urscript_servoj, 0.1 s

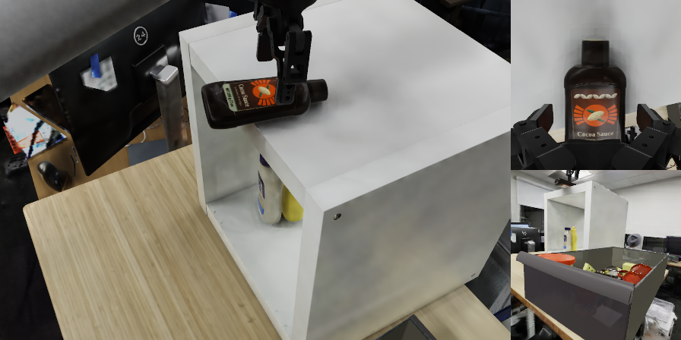R joints -195 -63 38 -60 -90 2, 640 -36 462, -8 3 -100, -29 -96 0, 85. Camera 348 -487 847, 35 60 -72, 86 -51 0
servoj([-3.4091, -1.0976, 0.6614, -1.0495, -1.5665, 0.0302])
rq_move(1)

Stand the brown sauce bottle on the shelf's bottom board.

servoj([-3.4088, -1.0379, 0.6125, -0.9903, -1.5656, 0.0303])
